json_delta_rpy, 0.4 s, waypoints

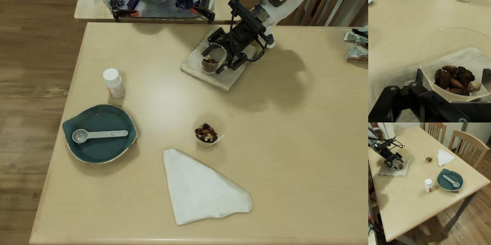R 426 179 34, 43 -75 -50, -86 -50 1, 78. Camera 946 76 641, -45 2 -89, 1 100 2

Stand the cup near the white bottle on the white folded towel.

{"arm": {"position": {"x": -3.5, "y": 4.5, "z": 6.4}, "rotation": {"roll": 0.0, "pitch": 0.0, "yaw": 0.1}, "grip": 1.00}}
